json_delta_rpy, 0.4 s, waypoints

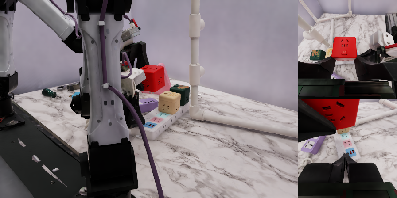R 262 -87 48, 96 -1 -27, -1 -100 -2, 0. L 310 -61 149, 27 -92 -28, -96 -25 -12, 60. Camera -208 -612 369, 65 68 -34, 73 -69 0

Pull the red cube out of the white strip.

{"right": {"position": {"x": -1.7, "y": -3.7, "z": 24.7}, "rotation": {"roll": -2.0, "pitch": 1.8, "yaw": 1.0}}, "left": {"position": {"x": -33.7, "y": 55.9, "z": -16.0}, "rotation": {"roll": 16.9, "pitch": 4.4, "yaw": -1.1}, "grip": 0.22}}
